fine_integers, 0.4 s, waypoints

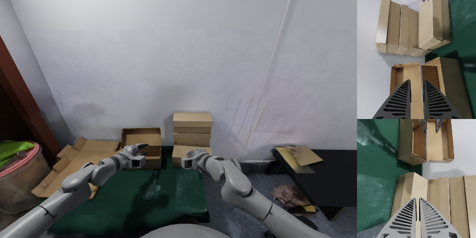R 627 -33 141, 78 28 -56, 58 4 82, 7. L 671 210 157, 85 -34 -39, -41 4 -91, 31. Base. Camera 33 26 714, 87 0 -49, 0 -100 0
62716,-3333,14145,15444,18680,11018,717,67109,20984,15701,-13613,17743,-12684,3148,0,0,0

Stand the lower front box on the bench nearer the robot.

62700,-13749,13880,17041,17842,10717,1202,66075,16203,13717,-14267,19299,-12346,1465,0,0,-4
